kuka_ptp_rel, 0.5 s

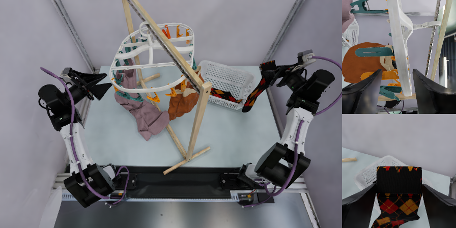R joints -34 76 69 5 -56 0, 387 -394 374, 92 39 -1, 39 -92 -4, 74. L joints 31 63 57 15 72 -101, 290 282 424, 75 -66 6, -3 6 100, 50. Camera -185 19 967, 51 2 -86, 1 -100 -2

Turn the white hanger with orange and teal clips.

R: PTP_REL {A1 -21.04, A2 -8.28, A3 -3.82, A4 -28.51, A5 -7.23, A6 -23.79}
R: GRIP(32.4)
L: PTP_REL {A1 -16.68, A2 -36.22, A3 -24.21, A4 0.62, A5 -32.66, A6 20.09}
L: GRIP(56.8)
